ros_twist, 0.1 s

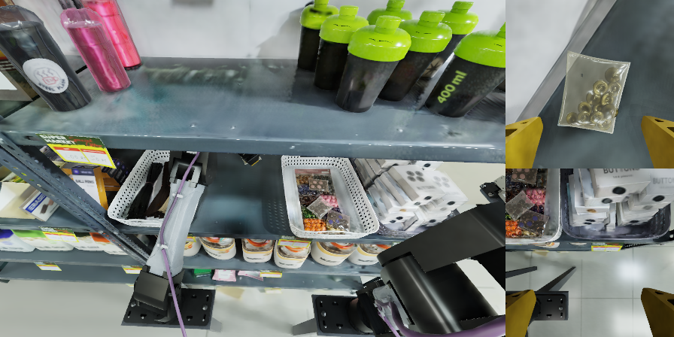R 110 -395 222, 46 0 -89, 2 -100 1, 93. L 526 75 24, 16 -23 -96, -80 -61 1, 88. Camera -57 27 584, 67 2 -74, 4 -100 0

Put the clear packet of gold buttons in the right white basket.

right_twist: {linear: {x: 0.000, y: 0.000, z: 0.000}, angular: {x: 0.00, y: 0.00, z: 0.00}}
right_gripper: {position: 0.093}
left_twist: {linear: {x: 0.003, y: 0.007, z: 0.001}, angular: {x: 0.00, y: 0.00, z: 0.00}}
left_gripper: {position: 0.088}
